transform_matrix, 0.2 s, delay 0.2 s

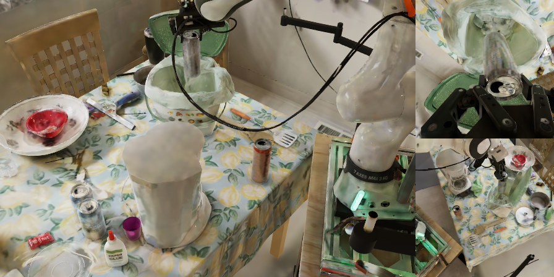R 575 -271 385, 15 -33 -93, 89 46 -1, 56. Camera 198 908 1058, 20 -72 -66, -96 -26 0
matrix: -0.429 0.890 0.155 0.575 0.826 0.456 -0.332 -0.271 -0.366 -0.015 -0.931 0.385; gripper: 0.056

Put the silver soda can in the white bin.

matrix: -0.205 0.976 0.077 0.625 0.919 0.219 -0.329 -0.281 -0.338 0.003 -0.941 0.314
